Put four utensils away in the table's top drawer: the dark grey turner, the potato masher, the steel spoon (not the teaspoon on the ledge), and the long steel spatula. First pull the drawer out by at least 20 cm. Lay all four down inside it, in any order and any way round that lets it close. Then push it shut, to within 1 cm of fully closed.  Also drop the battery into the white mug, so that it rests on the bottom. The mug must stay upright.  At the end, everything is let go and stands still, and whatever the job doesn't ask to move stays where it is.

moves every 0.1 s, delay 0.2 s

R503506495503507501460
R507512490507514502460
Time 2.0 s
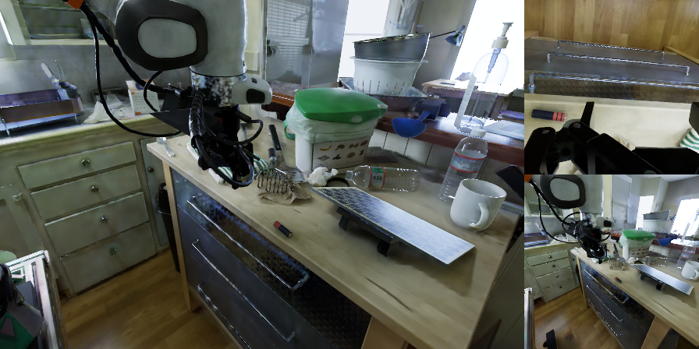C528 R482570372496599513423489563088e384464313

R511517485510520503460
R514521482512523504460
R515522481512525504466
R515522482512525504476
R515521483512526503486
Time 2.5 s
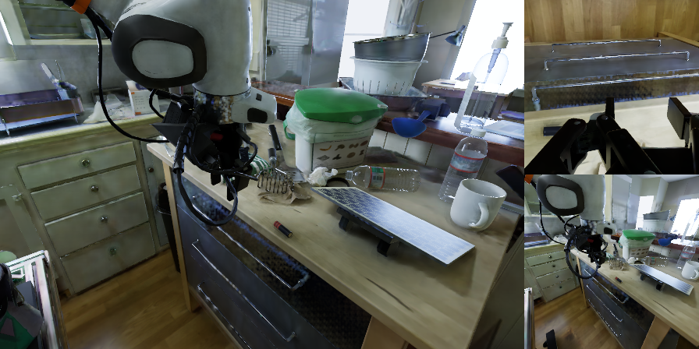C528 R484575368495597522436480574049e385464313

R515521483512526503500
R515521483512526503500
R515521482512526504500
R515521481512525503500
R515521480511525503500
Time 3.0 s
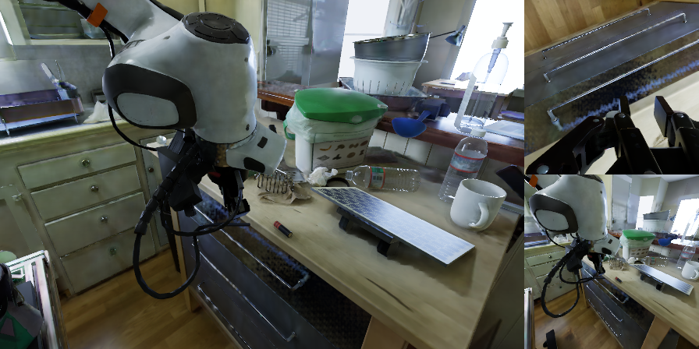C528 R488583362499593538463465586030e388464313

R516522480511524503500
R516522480511524503500
R516522481511523502500
R516522482510523502500
R515522484510523502500
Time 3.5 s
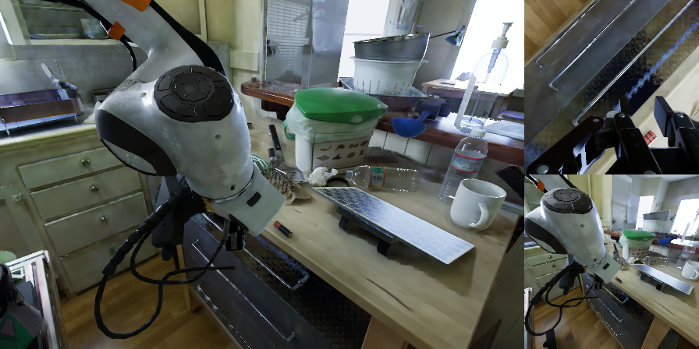C528 R493590355508586551494450586030e393465315

R515522486510523503500
R515522487510523503500
R514522488509523503500
R514521490509523503500
R514520491510523503500
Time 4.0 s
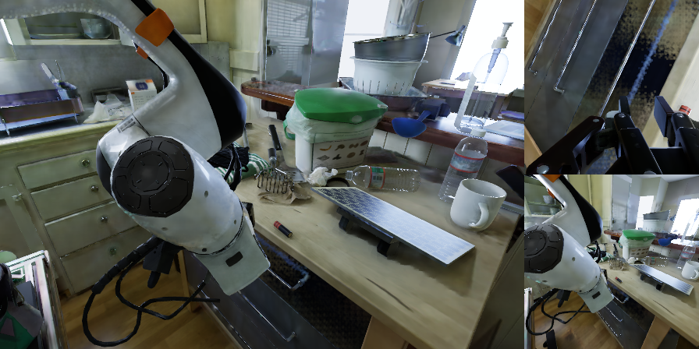C528 R497597350520578559522438575030e400466319

R517528495510518503500
R520535498510512502500
R519531499507507501500
R523535505506505501500
R525536512507504500500
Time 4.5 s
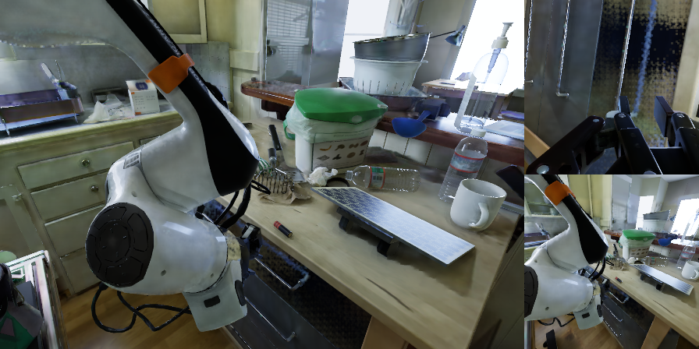C528 R500606349531571563542430558030e409468325

R525537518508504500500
R524538521507504500500
R523536520506503500500
R521530519505502499500
R520524515504502499500
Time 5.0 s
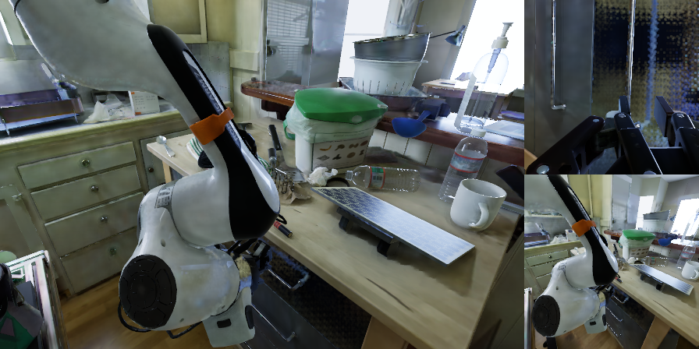C528 R506617355534566567547427549030e423476336

R518518512503501498500
R516513510502501498500
R515509508502501498500
R513507507
R512506507
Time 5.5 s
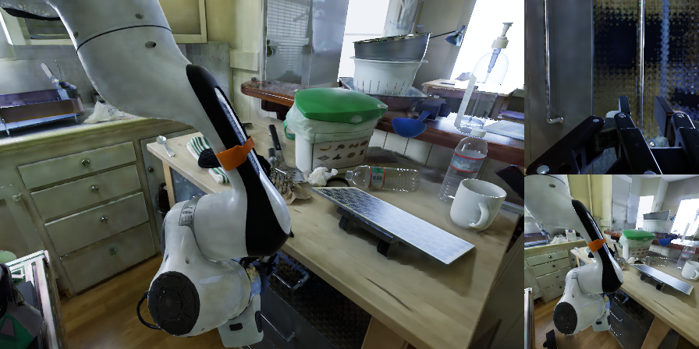C528 R509626361534565568548426546030e432483343

R512506507
R511506507
R511505505
R509504503
R508502502
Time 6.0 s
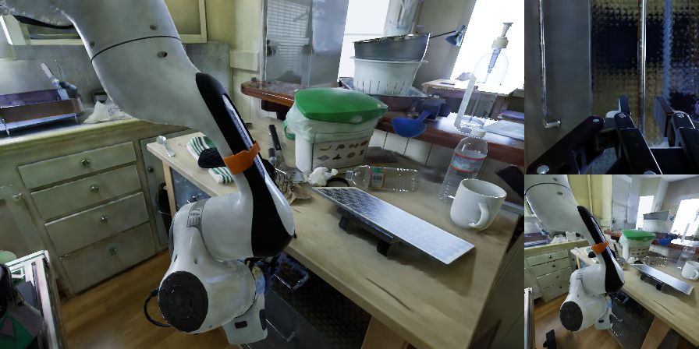C528 R511628363534565568549426546030e433485345

R508500501
R507499501
R507499501
R506500500
R504500500
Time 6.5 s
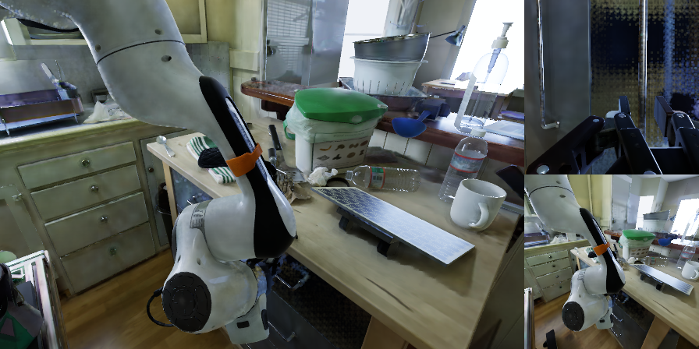C528 R512629364535564568548425546030e434486345

R502501500
hold
hold
hold
hold
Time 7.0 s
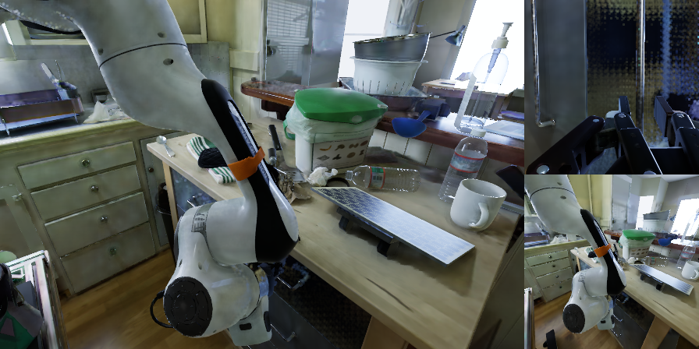C528 R513629364536563569547424545030e435486345

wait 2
R500499500500500500470
R500499499500500500470
R499499499500500500474
R499499499500500500484
R500498500500500500489
R500498500500500500489
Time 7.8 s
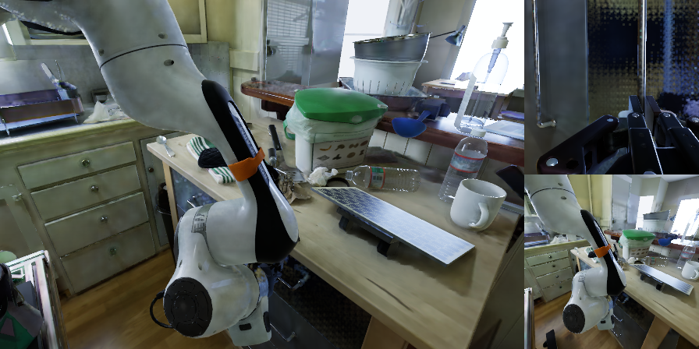C528 R513629364536563569548424545011e435486345

R489498490499500501489
R479498480498500502490
R467498470497500503490
R457498460496500504490
R449498452495500505490
R456498459496500505490
R455498458495500505490
R455498458495500505490
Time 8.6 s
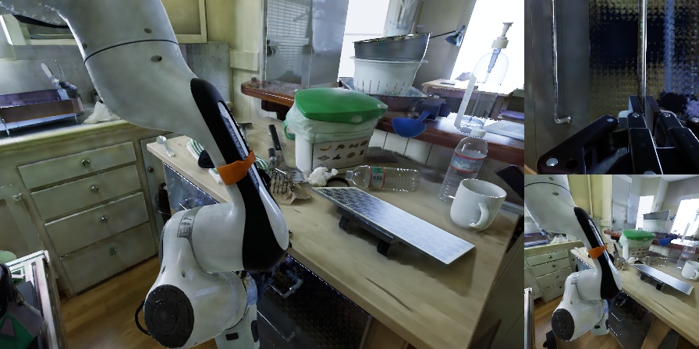C528 R506629358534565568549426546011e434484342

R453499456494500505490
R461499464495500505490
R459499462495500505490
R458499460494500505490
R454499457493500505490
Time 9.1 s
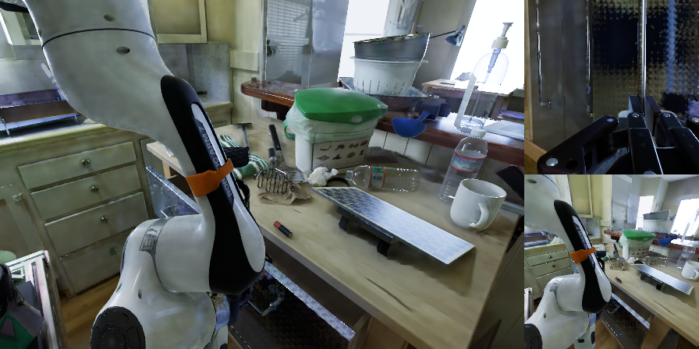C528 R495629347531568566552429548011e431480337

R461499463494500505490
R459499461494501505490
R457499460493501505490
R454499456493501505490
R461499463493500504490
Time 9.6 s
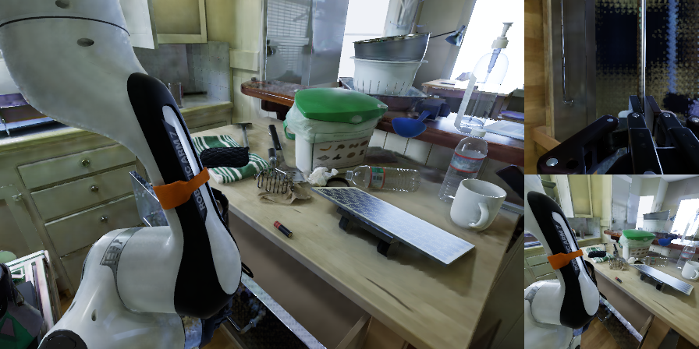C528 R485629338529571564554433550011e428477332

R460499462494500504490
R461499462494500504490
R461499463494500505490
R463499465494501504490
R470499472494501503490
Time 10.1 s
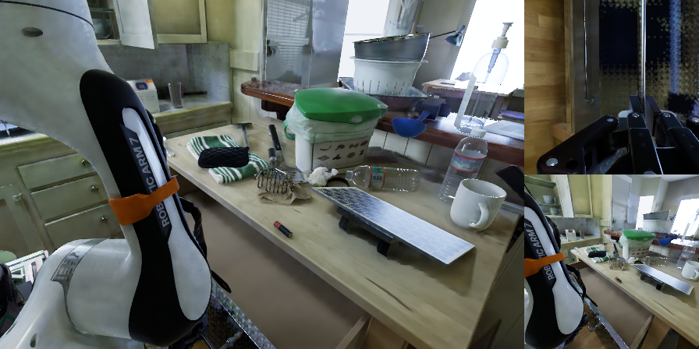C528 R475629328526574562556436553011e424475328

R474499475494501503490
R477499478495500503490
R479499479495500503490
R480499480496500503490
R480499480496500502490
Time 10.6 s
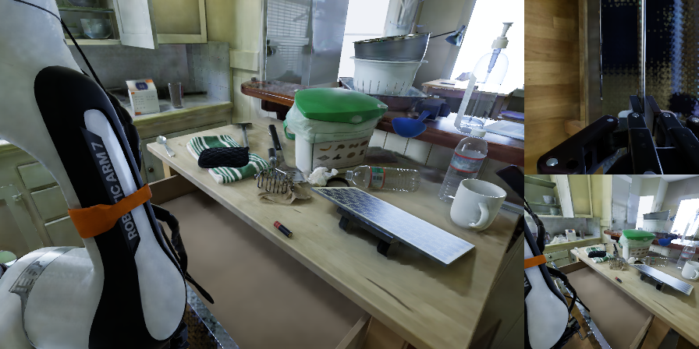C528 R468629321524577560558439554011e422473324

R481499481496501502490
R481499481496501502490
R481499481496501502490
R483499483496500502490
R485499485496500502490
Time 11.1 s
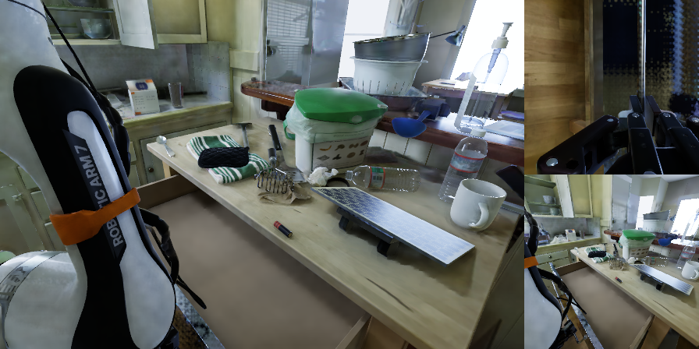C528 R465629319523577559559440555011e421473323

R487499487496500502490
R489499488496500502490
R489499489497500501490
R489499489497500501490
R490499490497501501490
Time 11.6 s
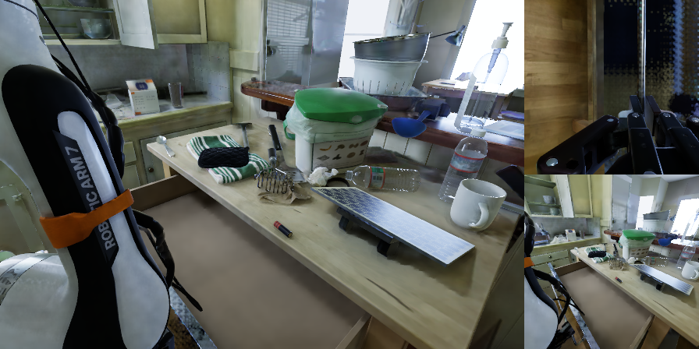C528 R464629317523578559559441556011e420472322

R493499492
R497499496
hold
R503499501
R504499502
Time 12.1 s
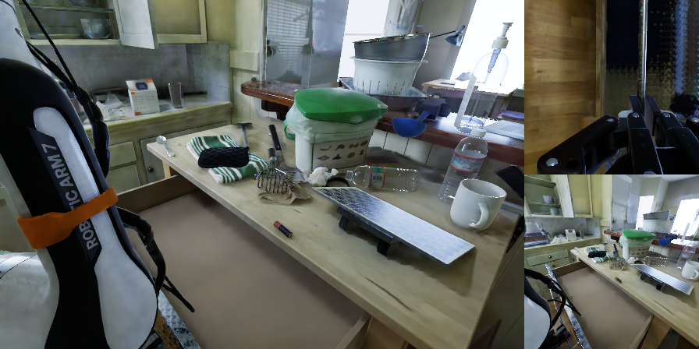C528 R460629314522580556560444557011e417471320

R504499502
R504499502
R504499502
R504499502
R504499502
R504499502
R504499502
R504499502501500500520
R504498502501500500520
R504498502501500500519
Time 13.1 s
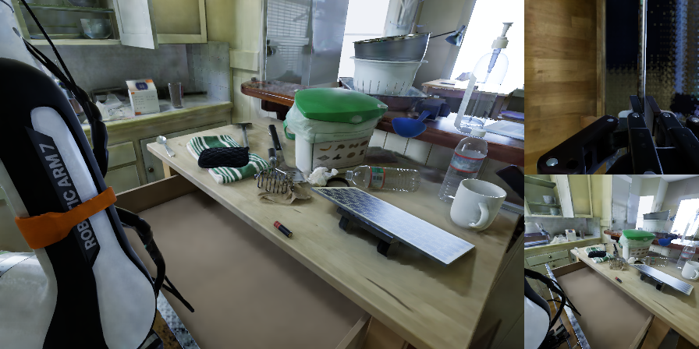C528 R460629314522580556560444557011e417471320

R500500503501499500509
R493491497
R488481489
R488470485499499501510
R491462485498501501510
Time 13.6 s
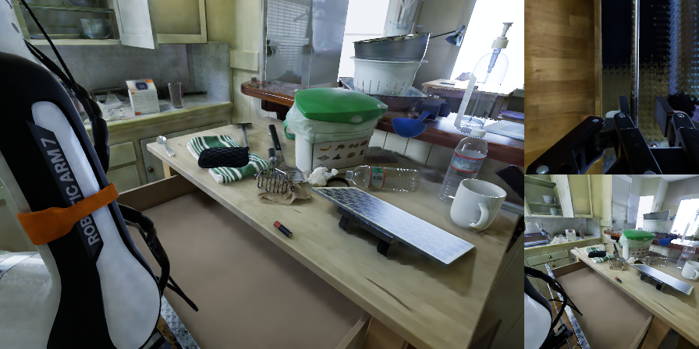C528 R462628313521580556560444557030e415470319

R495457493496502501507
R498454501495503502500
R500449506493503502500
R501446508492503503500
R501442509489502506500
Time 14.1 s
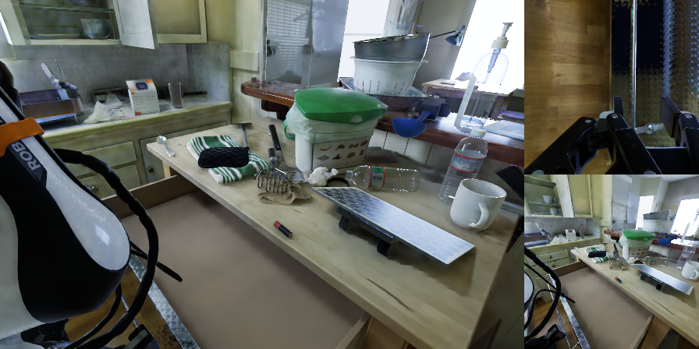C528 R459616307512584553564453561040e392466308

R498440511487502509500
R497441525488503511500
R497444537488505511500
R499458545491506507500
R499473548494507504500
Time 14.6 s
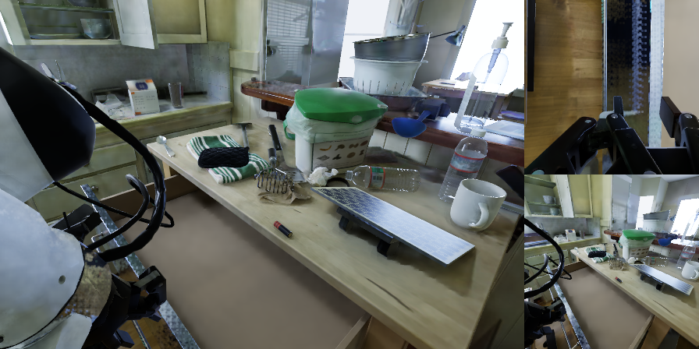C528 R461594311506592540569468564040e363467310

R497485548496507503500
R494495539499505502500
R495499544500505502500
R498500548501505501500
R501501554501506500500
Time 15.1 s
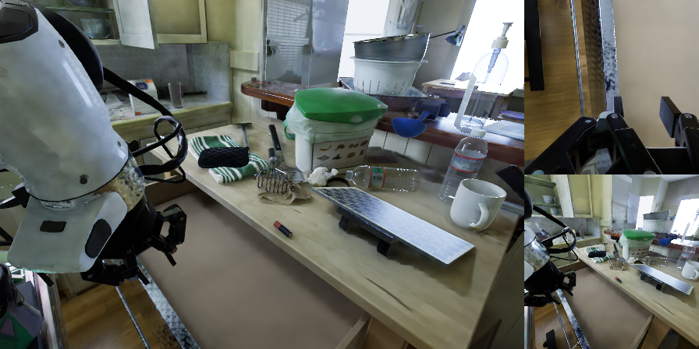C528 R464583325506595530576476560040e351471315

R501503546500504499500
R501504546500505499500
R501503547500506499500
R502503552500506499500e507497506
R501504543500505500500e507496507
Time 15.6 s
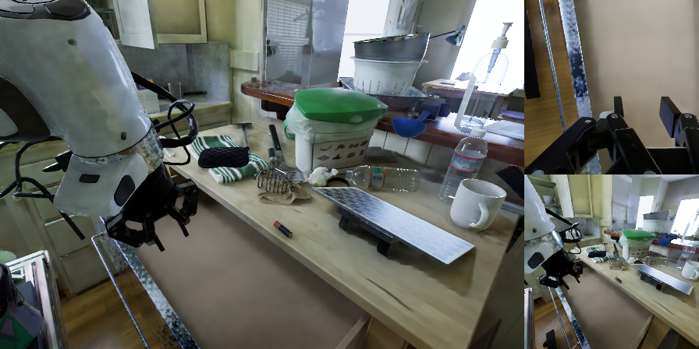C528 R466581340509595528580476555040e350471315

R501504544500505500500
R503504545500505500500
R505503551500506500500
R504504544500504501500
R505505546500504502500
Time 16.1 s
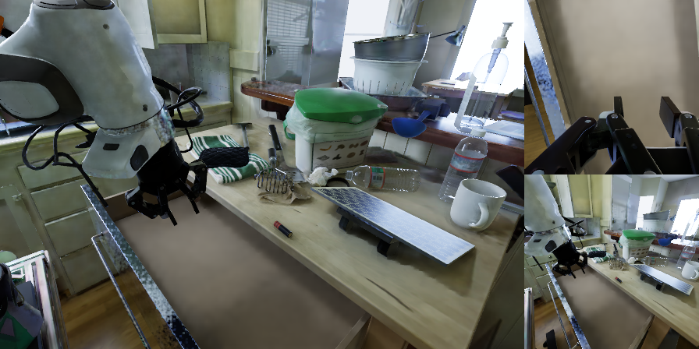C528 R467579355514596525583475549040e350471317

R507505548500505502500
R508505554500506502500
R506506547501504503500
R506507549501504503500
R507507550501505503500
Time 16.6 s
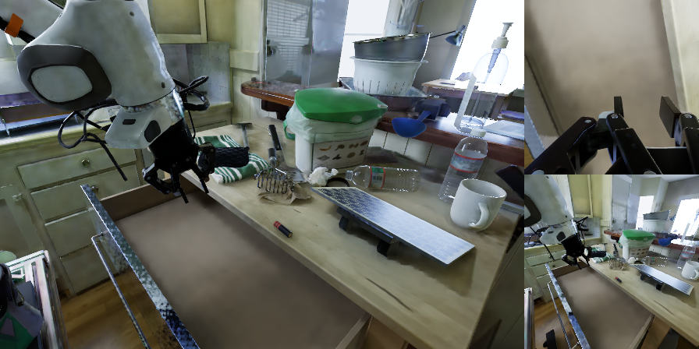C528 R469576369518596522586474544040e353470320

R508506556500506502500
R506508547500504502500
R507508547499504502500
R509508545498505502500
R511507549498506502500
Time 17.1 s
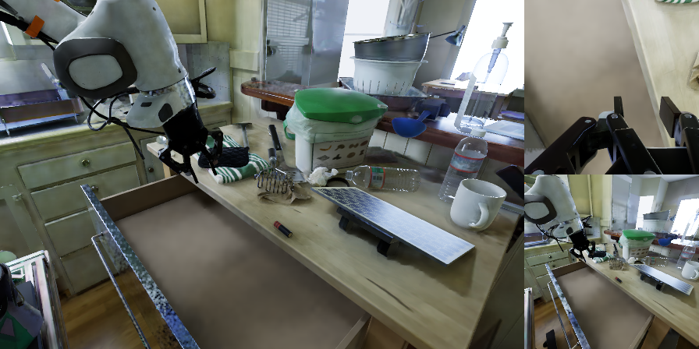C528 R471574385521596520589473537040e359468324

R509508542499504503500
R509508544499504503500
R511508546499505502500
R512508551498506502500
R509509545499504502500
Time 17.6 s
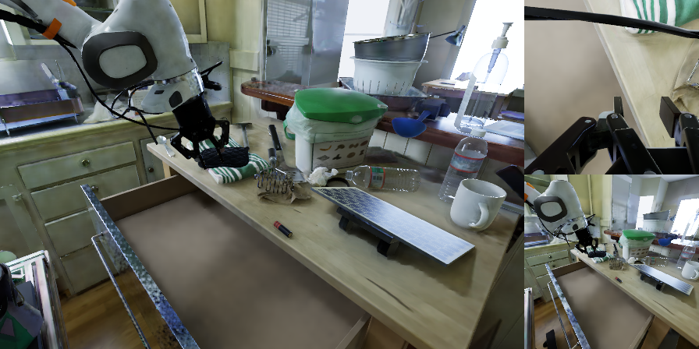C528 R474573399524596516591472531040e365466330

R510510547500504503500
R511510548500505503500
R513509553499506503500
R509509546500505504500
R510510548502504504500
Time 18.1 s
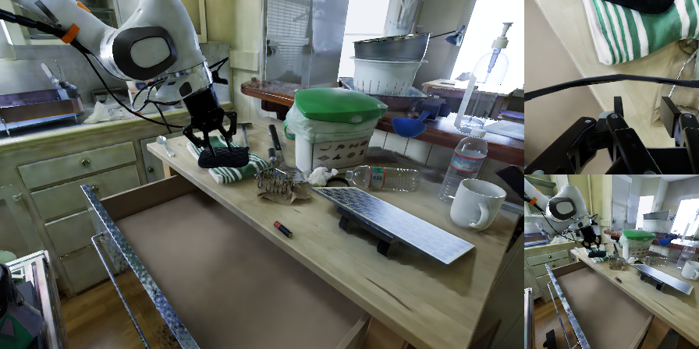C528 R477572413528595511592470524040e375466336

R511510548502504503500
R512511550502505503500
R514513554503505503500
R516514555504505503500
R518515555505505503500
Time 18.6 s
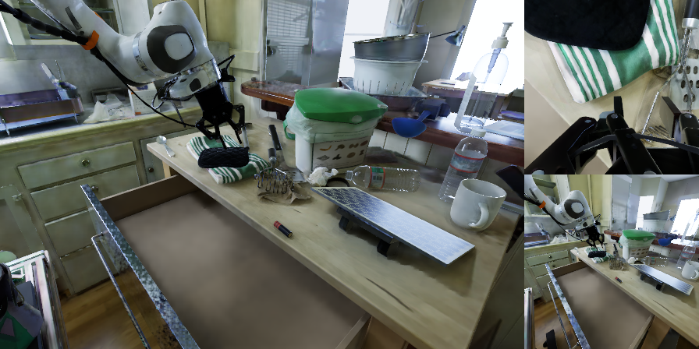C528 R483571428534594508592465517040e391466338

R518519556505505503500
R519522555504506502500
R518524552503506502500
R519526550501506500500
R519525548501506499500e505524559
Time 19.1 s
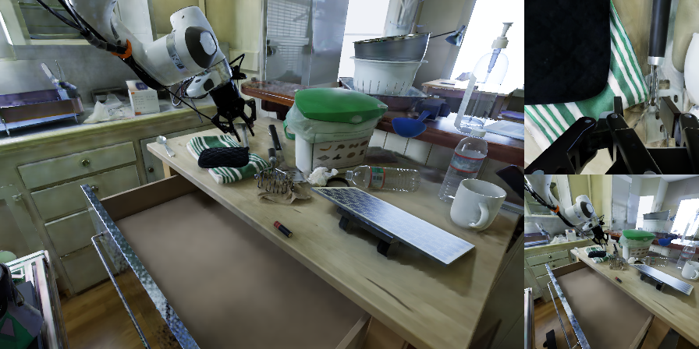C528 R492572444539591511591460508040e411471340

R517525546501506499500e500524559
R514525543501505500500e499524554
R513527538
R511530531
R510530524
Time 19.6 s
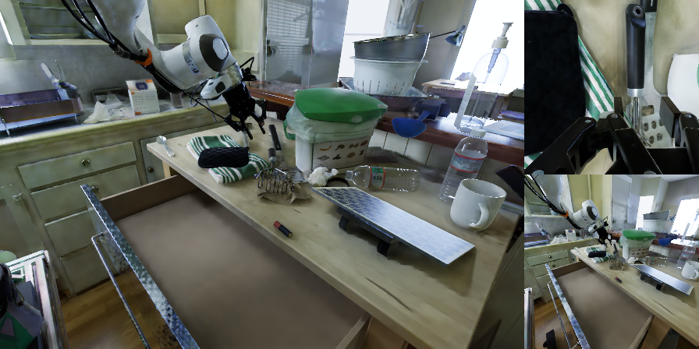C528 R499574456544589509590456500040e412476354

R508530520500499503500
R504528518500498503500e502518527
R501527518500498503500e499516527
R499526518499497503500
R498526518498496503500
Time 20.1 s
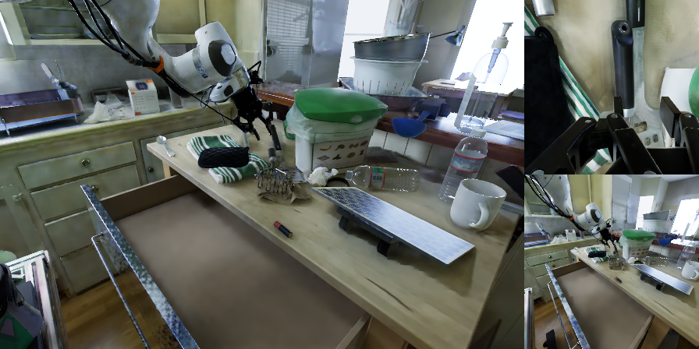C528 R505576460545589509589455497040e414480360

R499525516498496503500
R498525513498496503500
R496524511498496503500e499512518
R494523510498496503500e498510516
R493522510498495503500
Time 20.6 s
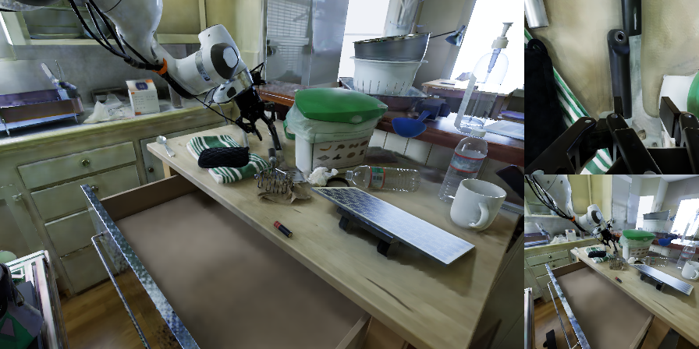C528 R507578463545589509589455496040e414483364

R492521510498495503500
R494519508498496502500
R498514505
R500507503
hold
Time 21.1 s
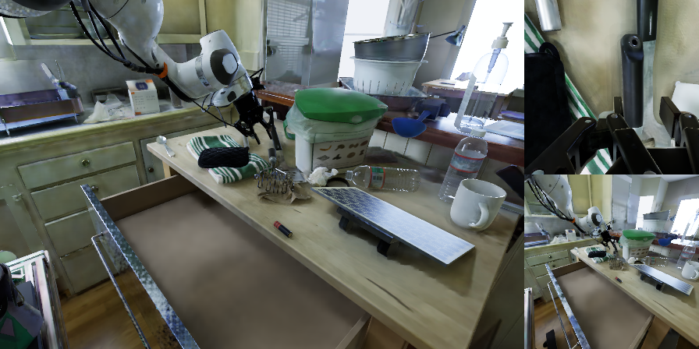C528 R505582465543590509590457499040e413484367

R501497499
R500496498
R499497498
R498498497
R497499497
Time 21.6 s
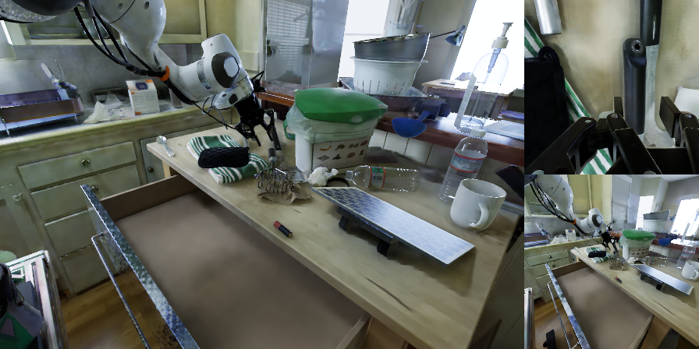C528 R506584466543590510590457500040e413486369

R497499497
R497499497
R497499497
R497499497
R503508497500502502500
R509518497500504503500
R512524497500504502500
R516529498499503502500e505518518
R517529502e503520521
R517527507
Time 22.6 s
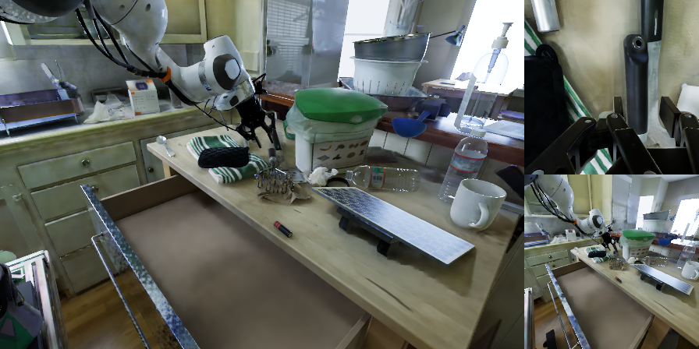C528 R506586464541591509591459498040e414486369

R515524511
R514522512
R512516511e500517518
R511511510e499514515
R509507509
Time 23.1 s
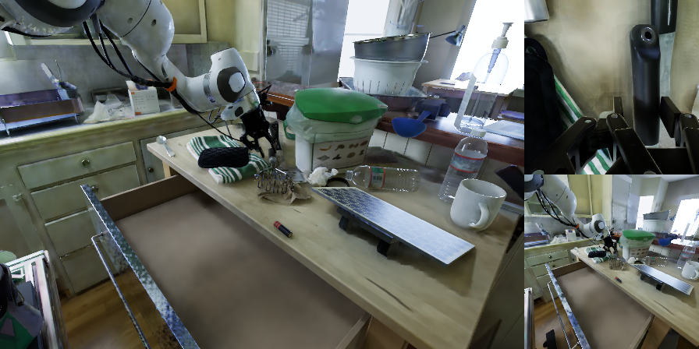C528 R509594463540591507592460496040e415490373

R507505510
R507504509501499498460
R507504508501499498460
R506505506500500498463
R503506505500500499474
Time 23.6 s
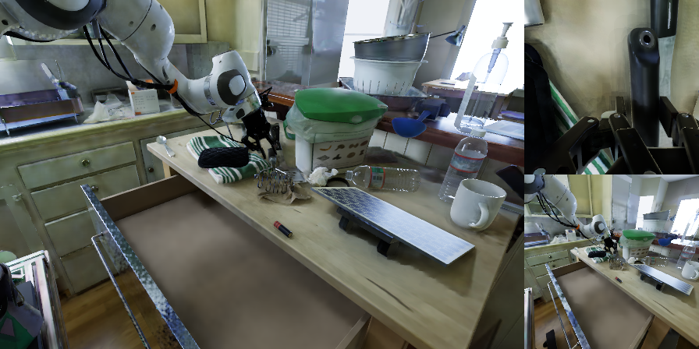C528 R510595464540591508591460496032e414492375

R502506503500500500477
R501506502500500500477
R500495500500500501477e495500502
R499484499
R497472498
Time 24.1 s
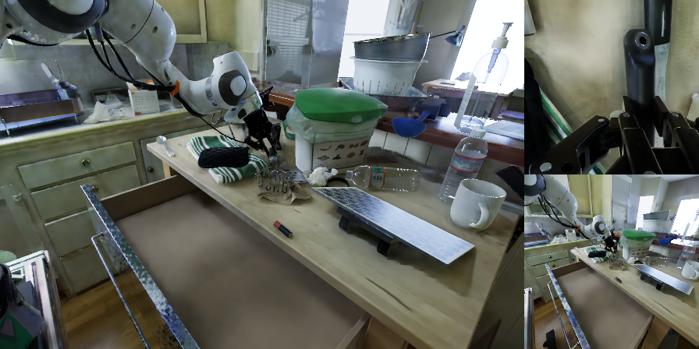C528 R512595466542590508591458497023e414493376

R496460497
R486448491
R475440482e472464474
R467439476e468459469
R461444472498501502490
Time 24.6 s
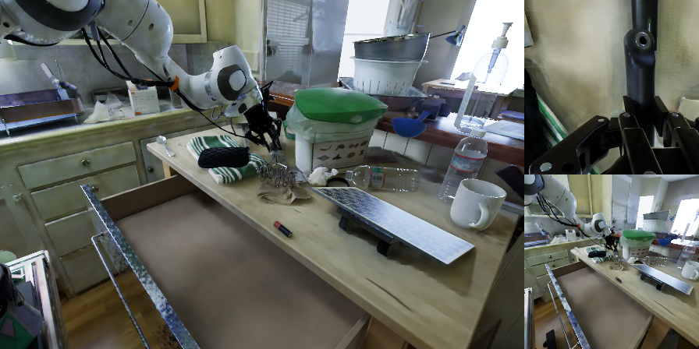C528 R512589468543590510590457497023e411492377

R466461472498501503490
R475476473498501504490
R484486475498501503490
R489490477498502503490
R491490480498501502490
